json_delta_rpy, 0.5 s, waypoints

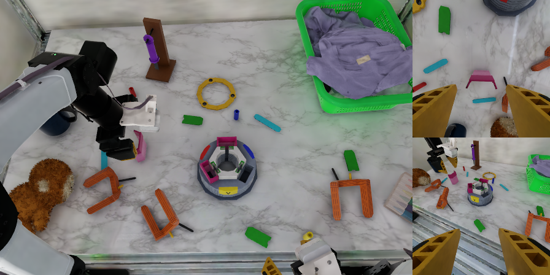R 46 -105 155, 80 34 -50, 40 -91 1, 59. L 311 201 90, 0 -26 -97, -100 -2 1, 77. Camera -4 8 696, 45 4 -89, -1 -100 -5

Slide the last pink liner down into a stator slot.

{"right": {"position": {"x": 0.1, "y": 0.0, "z": 0.1}, "rotation": {"roll": -0.1, "pitch": 0.0, "yaw": 0.0}}, "left": {"position": {"x": -0.1, "y": -0.3, "z": -21.2}, "rotation": {"roll": 0.4, "pitch": -0.4, "yaw": -1.7}, "grip": 0.84}}
